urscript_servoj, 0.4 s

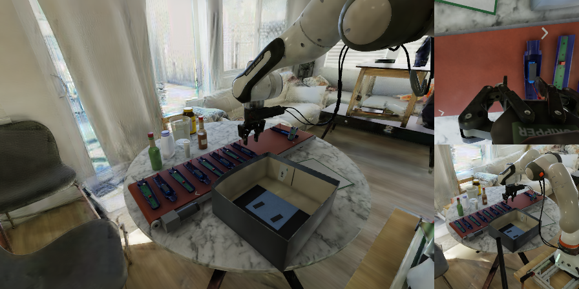R joints 9 37 -20 -96 16 131 -12, 677 -95 96, 1 0 -100, 11 99 0, 59. Camera 118 510 510, 71 -53 -46, -60 -80 -3
servoj([0.1602, 0.6391, -0.3463, -1.6818, 0.2735, 2.2950, -0.2060])
rq_move(84)

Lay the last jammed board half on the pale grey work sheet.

servoj([0.0370, 0.6651, -0.4336, -1.6186, 0.3314, 2.2157, 0.0308])
rq_move(83)
